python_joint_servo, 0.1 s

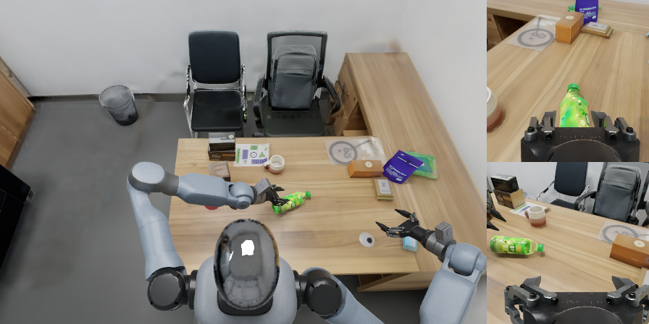R joints -119 40 107 94 36 -24 -77, 295 -565 231, 70 41 -59, 50 -87 -1, 103. L joints 142 68 -93 -109 -102 13 -19, 432 -194 126, 30 -69 -65, -92 -40 0, 54. Camera -99 11 1280, 52 -1 -85, 0 -100 1
right.servo_j([-2.071, 0.697, 1.873, 1.642, 0.636, -0.419, -1.337])
right.gripper.move(0.103)
left.servo_j([2.483, 1.195, -1.627, -1.904, -1.777, 0.234, -0.332])
left.gripper.move(0.054)

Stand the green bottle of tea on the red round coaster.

left.servo_j([2.534, 1.365, -1.688, -1.703, -1.824, 0.360, -0.309])
left.gripper.move(0.055)
